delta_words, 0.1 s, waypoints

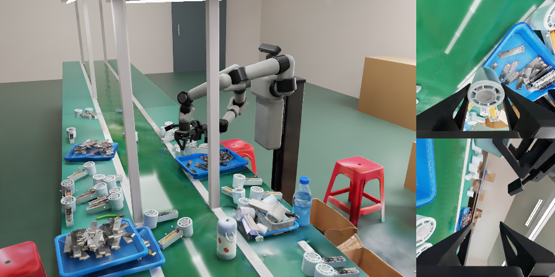R -128 659 1904, -87 2 -49, 11 -96 -25, 54. L -116 675 1737, 1 100 -1, 45 0 89, 57. Camera 839, 0 34 94, 100 0 0

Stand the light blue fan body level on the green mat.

R left 40 up 10 away 40 tipaway 11 tipleft 5 open 2 L right 25 near 10 cw 12 close 40
